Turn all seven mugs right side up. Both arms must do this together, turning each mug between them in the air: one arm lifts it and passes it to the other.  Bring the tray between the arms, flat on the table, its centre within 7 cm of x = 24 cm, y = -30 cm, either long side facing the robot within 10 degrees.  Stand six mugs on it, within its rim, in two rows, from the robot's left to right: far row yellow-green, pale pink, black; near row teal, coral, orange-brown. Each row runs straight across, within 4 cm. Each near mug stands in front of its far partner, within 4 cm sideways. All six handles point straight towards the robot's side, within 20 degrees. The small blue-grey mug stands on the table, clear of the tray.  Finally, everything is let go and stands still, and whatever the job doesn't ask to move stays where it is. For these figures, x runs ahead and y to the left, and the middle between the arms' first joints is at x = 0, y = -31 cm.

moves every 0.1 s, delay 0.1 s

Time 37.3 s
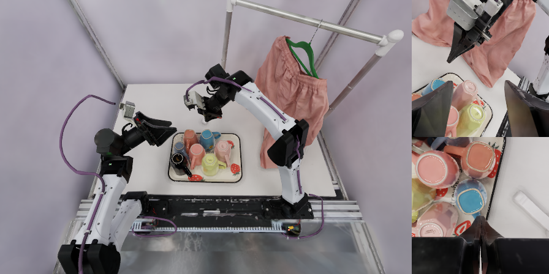C561 R499658358440579491477494597003 L470636339582492556542444429060

R512529491500483493540 L518501482500512500500
R510533493496487492540 L522502479500514500500
R507532495494492492538 L523502478500515500500
R506530496494494493524 L520502481500513500500
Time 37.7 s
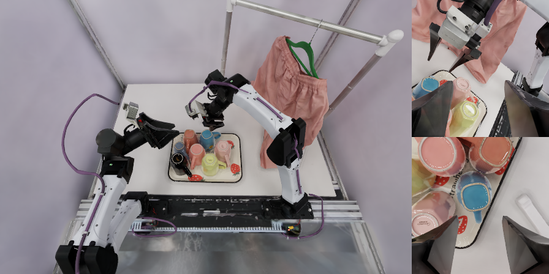C561 R501665357446582484462493592066 L473636335587492549537443426060

R505519497496497495500 L514502486500510500500
R504511499497498496500 L511501489501508500500
R503509499497499496500 L509501491501506500500
R503512500496500496500 L509501492501506500500
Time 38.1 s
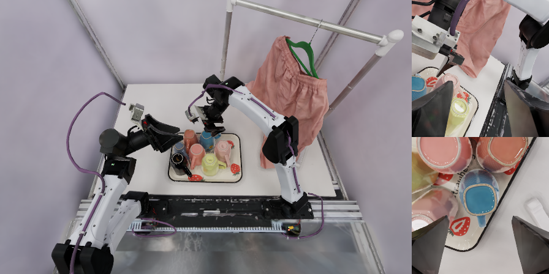C561 R501670357450584479458498591079 L477636331591492541530443423060

R504515498495500495500 L509501492501506500500
R504514498495500495500 L508501493501506500500
R503512499496500495500 L509501493501506500500
R504510498496500496500 L507501494501505500500
